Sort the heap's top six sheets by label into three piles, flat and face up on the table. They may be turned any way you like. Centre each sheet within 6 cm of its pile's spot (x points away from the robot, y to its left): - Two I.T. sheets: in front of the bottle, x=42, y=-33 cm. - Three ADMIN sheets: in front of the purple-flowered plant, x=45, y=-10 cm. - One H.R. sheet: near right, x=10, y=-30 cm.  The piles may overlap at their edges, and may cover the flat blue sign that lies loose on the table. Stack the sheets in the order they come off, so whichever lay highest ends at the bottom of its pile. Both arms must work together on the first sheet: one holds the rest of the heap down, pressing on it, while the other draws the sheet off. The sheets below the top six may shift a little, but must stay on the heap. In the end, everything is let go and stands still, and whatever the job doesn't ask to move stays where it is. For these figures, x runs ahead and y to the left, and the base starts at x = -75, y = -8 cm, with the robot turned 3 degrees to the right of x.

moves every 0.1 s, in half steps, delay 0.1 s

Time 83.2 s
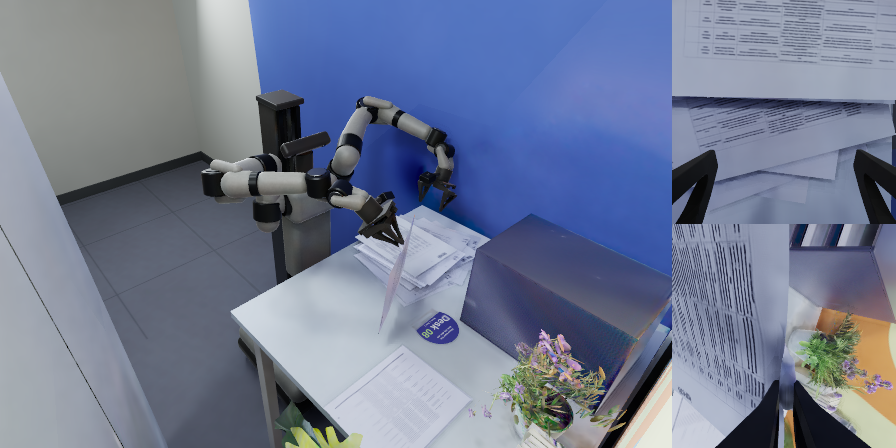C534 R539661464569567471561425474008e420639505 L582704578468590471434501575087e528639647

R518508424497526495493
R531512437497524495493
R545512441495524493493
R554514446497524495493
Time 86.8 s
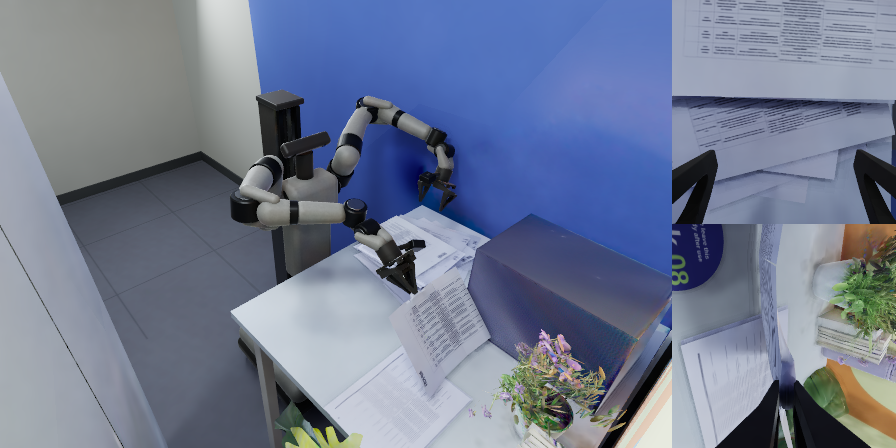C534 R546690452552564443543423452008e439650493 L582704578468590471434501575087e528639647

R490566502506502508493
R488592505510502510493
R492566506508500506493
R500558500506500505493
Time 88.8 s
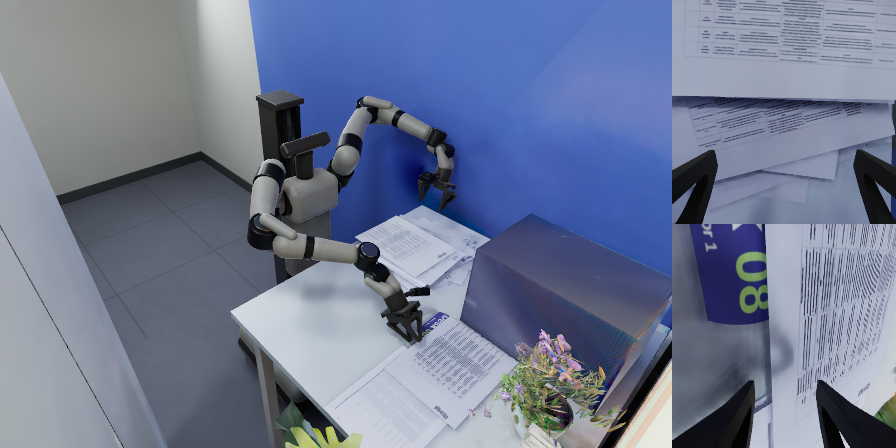C534 R551726446544576452551435443038e448664487 L582704578468590471434501575087e528639647

R479428519
R477414512
R485440506
R494474501
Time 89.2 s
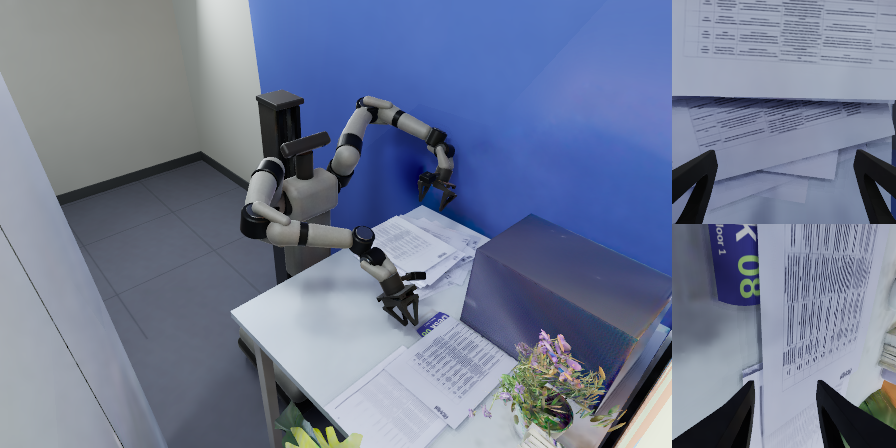C534 R548711449544575451551434445038e445658489 L582704578468590471434501575087e528639647

hold
R496506502
R497506500
R497506500
R497504500
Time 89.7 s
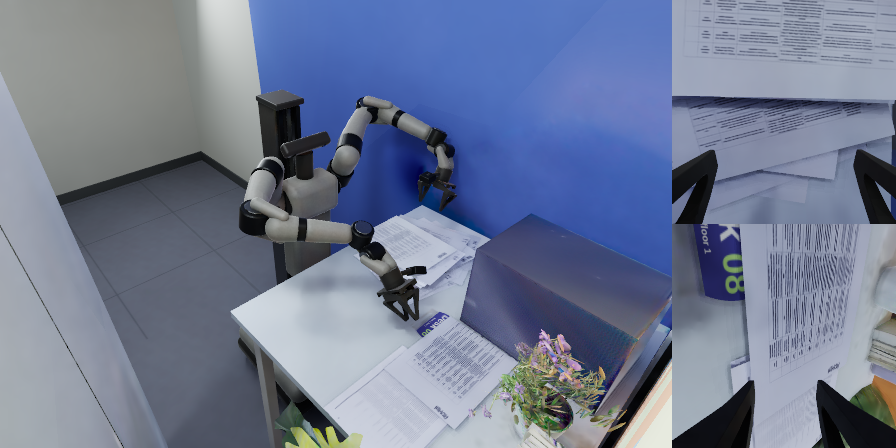C534 R548711449544575451551434444038e444656490 L582704578468590471434501575087e528639647

hold
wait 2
R498496524501486508500
R495490550502472517500
R499480564499462517500
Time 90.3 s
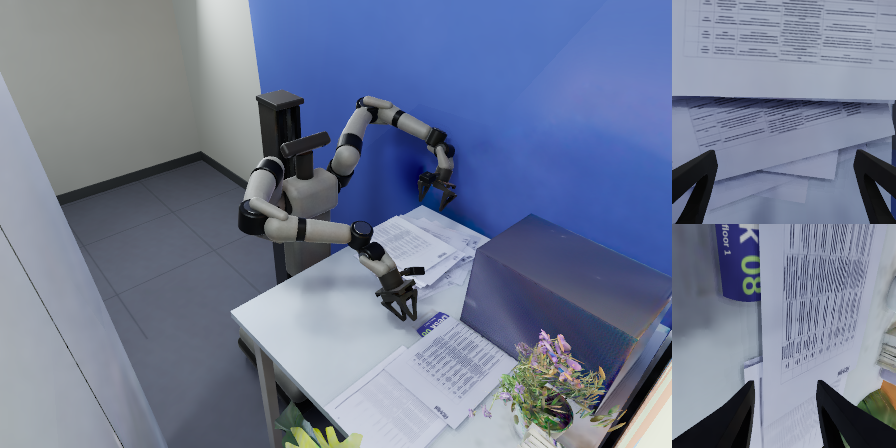C534 R546713456542581459562441448038e442654491 L582704578468590471434501575087e528639647

R503468559496462515500
R496478559499464517500
R495486560499464520500
R496486561498464519500
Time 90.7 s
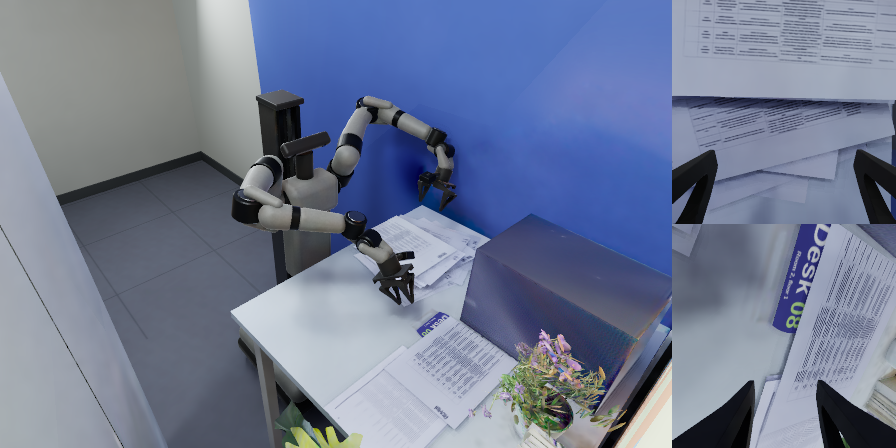C534 R546710469541586470580450466038e439648494 L582704578468590471434501575087e528639647

R498486563497464516500
R496490564499462517500
R495492563499462517500
R496492564499464517500
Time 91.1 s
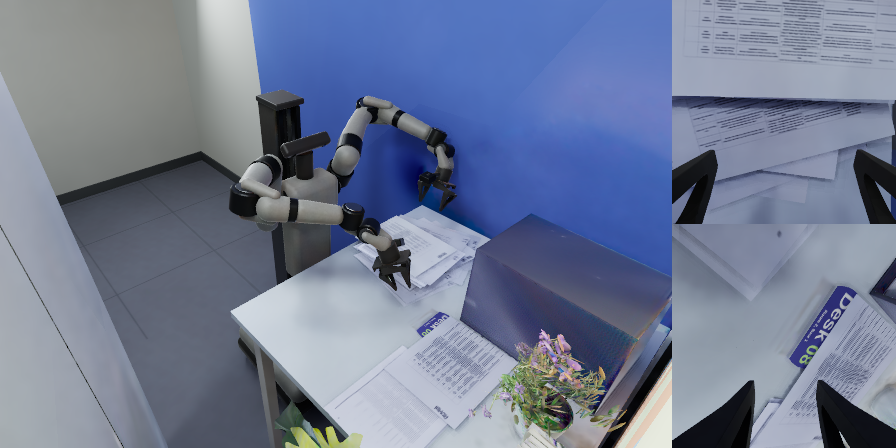C534 R545709480537591480590460485038e438646496 L582704578468590471434501575087e528639647

R498490566499464517500
R498492566498462519500
R503488569497460516500
R501490571497462516500
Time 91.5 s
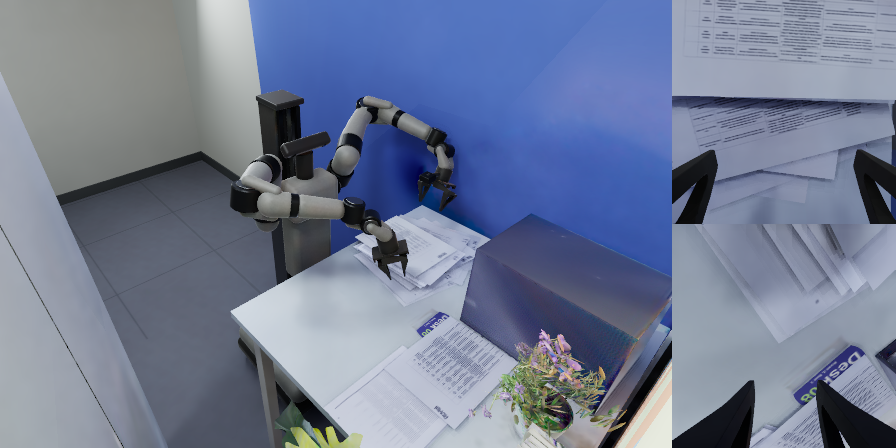C534 R543709493528595489596473507038e440644497 L582704578468590471434501575087e528639647

R501492571499462517500
R502494574499460517500e528506494
R503494572500462516500e531508494
R499502571502462517500
